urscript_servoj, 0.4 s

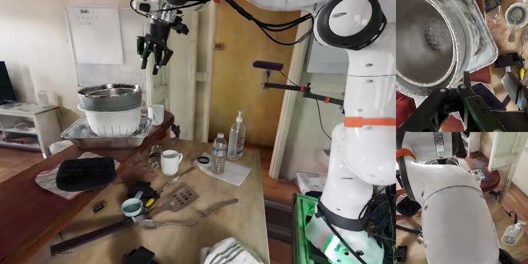R joints 5 9 -7 -81 1 109 -91, 684 -15 474, 33 -1 -95, -95 1 -33, 47. Camera 227 627 548, 34 -86 -38, -92 -39 4
servoj([0.0894, 0.1487, -0.1140, -1.4203, 0.0093, 1.9026, -1.5843])
rq_move(117)

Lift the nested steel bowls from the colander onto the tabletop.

servoj([0.0670, 0.2288, -0.1136, -1.3030, 0.0480, 1.8820, -1.6449])
rq_move(113)
